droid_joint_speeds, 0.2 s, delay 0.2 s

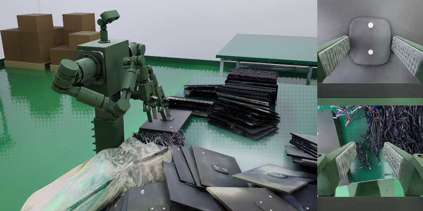R joints 149 -119 27 88 40 -130 -83, 316 -48 153, 20 -3 -98, -14 -99 0, 47. L joints -84 -99 163 -134 37 128 -47, 309 231 50, 35 0 -94, 0 -100 0, 71. Camera 944 -1676 871, -32 88 -34, 94 34 0

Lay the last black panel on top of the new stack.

[0.00, 0.00, 0.00, 0.00, 0.00, 0.00, 0.00, 0.42, 0.07, -0.06, 0.00, 0.02, 0.14, -0.04, 0.15, 0.04]
